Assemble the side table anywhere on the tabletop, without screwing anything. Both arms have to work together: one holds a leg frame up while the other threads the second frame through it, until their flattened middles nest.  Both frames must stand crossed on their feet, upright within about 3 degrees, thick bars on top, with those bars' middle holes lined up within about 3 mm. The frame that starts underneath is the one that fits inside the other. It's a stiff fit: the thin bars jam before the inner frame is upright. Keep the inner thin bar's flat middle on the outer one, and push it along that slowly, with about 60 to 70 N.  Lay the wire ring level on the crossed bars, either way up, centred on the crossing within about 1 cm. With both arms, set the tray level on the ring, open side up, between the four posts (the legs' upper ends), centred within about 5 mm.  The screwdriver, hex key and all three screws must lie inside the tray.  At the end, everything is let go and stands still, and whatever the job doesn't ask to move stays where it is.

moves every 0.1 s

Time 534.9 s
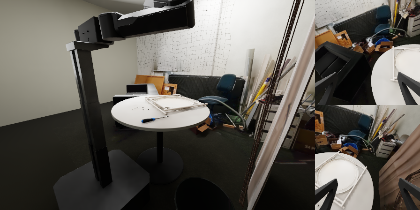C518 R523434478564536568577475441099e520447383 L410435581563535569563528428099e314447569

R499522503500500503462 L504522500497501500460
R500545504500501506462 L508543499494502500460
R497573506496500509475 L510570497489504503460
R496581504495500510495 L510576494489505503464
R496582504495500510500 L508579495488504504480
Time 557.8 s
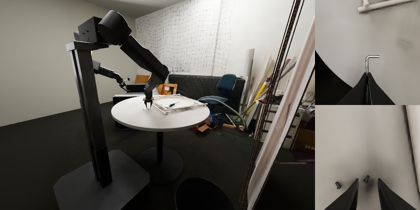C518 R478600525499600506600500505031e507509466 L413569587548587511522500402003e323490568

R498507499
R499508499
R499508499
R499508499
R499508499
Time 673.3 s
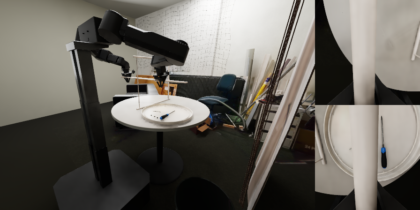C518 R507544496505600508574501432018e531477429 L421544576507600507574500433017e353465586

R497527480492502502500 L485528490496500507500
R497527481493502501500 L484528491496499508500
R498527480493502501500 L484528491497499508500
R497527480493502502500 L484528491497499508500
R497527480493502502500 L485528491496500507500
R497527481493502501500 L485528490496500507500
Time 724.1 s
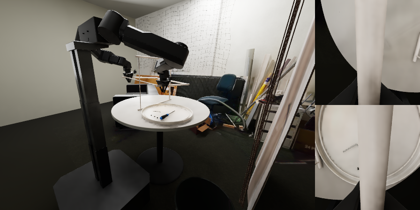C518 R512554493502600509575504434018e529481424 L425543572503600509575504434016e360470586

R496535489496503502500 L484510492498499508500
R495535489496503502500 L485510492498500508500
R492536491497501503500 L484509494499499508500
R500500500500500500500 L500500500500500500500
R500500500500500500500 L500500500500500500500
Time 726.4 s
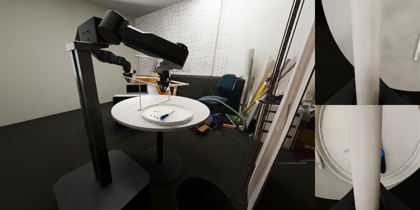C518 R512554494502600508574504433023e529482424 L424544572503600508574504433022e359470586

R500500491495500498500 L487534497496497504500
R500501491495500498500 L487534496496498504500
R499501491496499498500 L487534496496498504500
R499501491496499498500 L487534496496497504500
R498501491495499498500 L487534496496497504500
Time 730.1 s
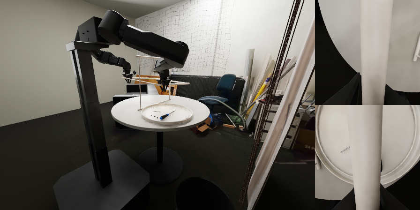C518 R513552493505600507574501433020e530480424 L424546572504600507575502433024e358472586

R492527491497500503500 L489509496499500506500
R493526490496501503500 L489510496499500506500
R493521490495501503500 L488516496499499505500
R493516490495501502500 L489520496498499504500
R493511491495501501500 L488525496497499504500
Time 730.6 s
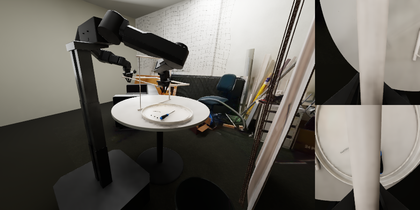C518 R513554492504600507573502432020e529482423 L425544571504600508574502432024e359470586

R493508491495500501500 L487528497497498504500
R494505492496499501500 L487531497497498504500
R495503491496498500500 L486533496497497505500
R495504491496499500500 L486533496496497505500
R495505490496499500500 L487532495496498505500
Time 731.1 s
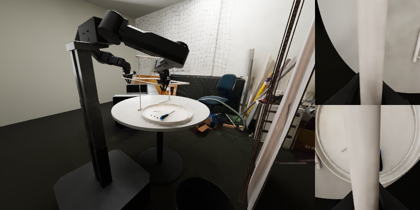C518 R513551493504600505573501432020e530480425 L424547572506600508574500433023e357472586

R495510490496499500500 L487526495497498506500
R495515490496499501500 L487521495497498507500
R494520490497499502500 L488517495498499507500
R495523489497500502500 L489513495499499507500
R495526489497501502500 L489510495499499506500
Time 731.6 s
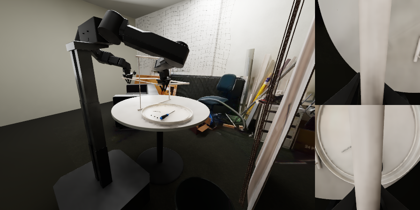C518 R513552493505600507574501433020e530480424 L424546572504600507575502434023e358472586

R494527489496501503500 L489509495499500506500
R494527489496501503500 L489510495499500506500
R494526489496501503500 L489510495499500506500
R494521489496501502500 L488516495499499505500
R494516489495501502500 L488520495498499505500
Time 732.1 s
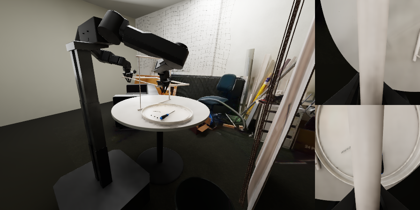C518 R513555493503600507574502433020e529482423 L425544572504600508574503433024e359470586

R494512490495501501500 L488525495497499505500
R495508490495501501500 L487529495497499504500
R495505491495499500500 L486532496497498504500
R495503491495499500500 L486534495496498505500
R495504491496499500500 L486533495496498506500
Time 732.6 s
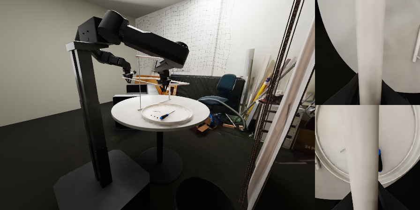C518 R513552492504600505573500432020e530480424 L425546572506599508574501433024e358472586

R494505491496499500500 L486532495496498506500
R494511490496499500500 L487526495497498506500
R494515491497499501500 L486522495497498506500
R494520490497499502500 L487517495498498506500
R493523490497499502500 L487514495498498507500
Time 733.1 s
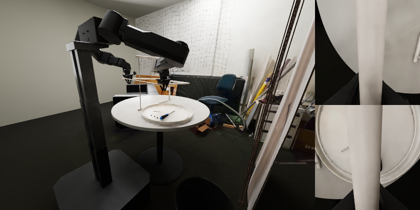C518 R513551493505600506574500433020e530480425 L424547572505600507574501433023e358472586

R494527489497500503500 L488510495499499507500
R494528489497501503500 L489509495499500506500
R495528488496502503500 L489510494499500506500
R494526488496502503500 L488511494499499506500
R495521488496501502500 L488516494498500505500
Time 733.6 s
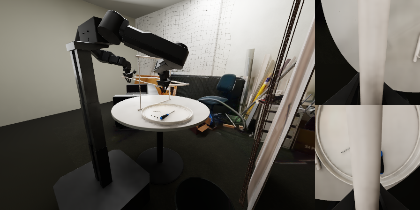C518 R513555493503600508574503433020e529482424 L425544572504600509575503434023e359470586

R494517489495501502500 L488521494497500505500
R495512489495501501500 L487525494497499505500
R495509489495500501500 L487529495497499504500
R495506490495499500500 L487531495497499504500
R495505490495499500500 L486531495496498505500
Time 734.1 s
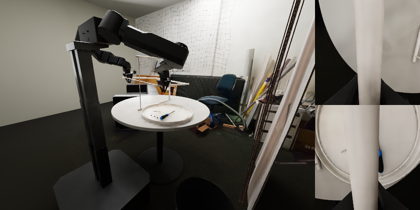C518 R513553493504600506573501432019e529481424 L425545572506599508574501432023e358471586

R495506490495499500500 L486530495496498506500
R495505491496499500500 L487529495496498505500
R495504492496499500500 L488529495497498505500
R495506492497499500500 L488527495497498505500
R495508492497499500500 L488524495497498505500
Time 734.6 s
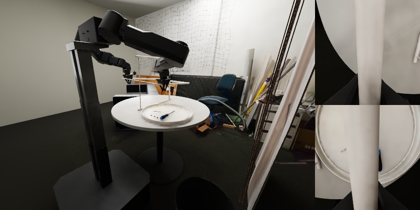C518 R513551493505600505573500432019e530480425 L425548572507599508574500433023e357473586

R495510491496499501500 L488523495497498505500
R495510491496499501500 L488523495497498505500
R495510491497499501500 L488523495497498505500
R495511492497499501500 L488522495497498505500
R495511491497499501500 L488522495497498506500
R495511491497499501500 L488522495497498506500
R495511491497500501500 L488522495497498506500
R495512490496500501500 L487523494497499506500
R494514490496499501500 L487524494497498506500
R494516488495500501500 L485525494497498507500
R494517487495500501500 L485526493496498507500
R494519486495500502500 L484527493496498507500
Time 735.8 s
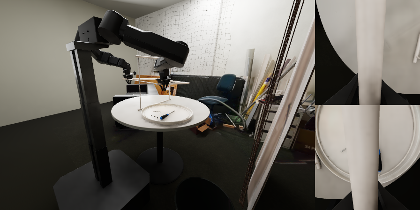C518 R513551493505600505573500432019e530479425 L425548572507600507574500433023e357473586

R494520485495500502500 L483528493496498508500
R494521484494500502500 L482528492496498508500
R494522483494500502500 L481529492497498508500
R494524482494501502500 L481530492496498508500
R494525481493501502500 L480530491496498509500
R493526481493501502500 L479531492496498509500
R493527480493501502500 L479531491496498509500
R493528479493501502500 L478531491496498509500
R493529479492501503500 L478532491496498509500
R492530478492501503500 L477532491496498510500
R493531478492501503500 L477532490496498510500
R492531477492501503500 L477533490496498510500
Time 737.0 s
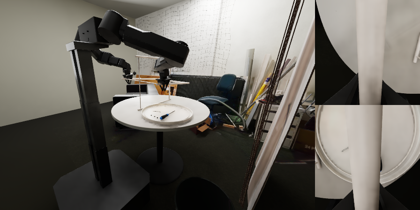C518 R513551493505600505574500433019e530479425 L424548572506600507574500433023e357473586

R492532477492502502500 L477533490496498510500
R492532476492502502500 L477533490496498510500
R492533476492501503500 L476533490496498510500
R492532477492501503500 L476533491496498510500
R492533476491502503500 L476533490496498510500
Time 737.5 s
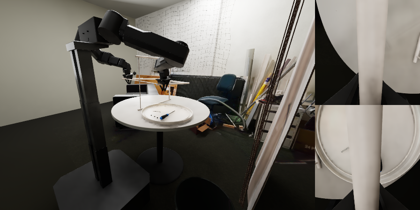C518 R513551493505600506574500433019e530480425 L424548572506600507575500433023e357473586

R492532476491502503500 L476533490496498510500
R492532476491502503500 L476533490496498510500
R492532476491502503500 L477533490496498510500
R492533476491502503500 L477533490496498510500
R492532477491502503500 L476533491496498509500
R492532477491502503500 L477533490496499509500
R500500500500500500500 L500500500500500500500
hold
R500500499 L499501499
